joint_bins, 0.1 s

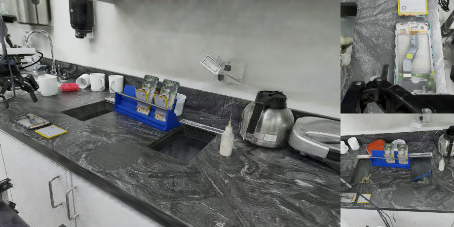R joints 46 26 10 -109 -25 103 -24, 345 353 55, 1 -59 -81, -100 -1 0, 88. Camera 13 -468 324, 80 49 -34, 55 -83 7

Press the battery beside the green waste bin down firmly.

128 128 128 128 128 128 128 255
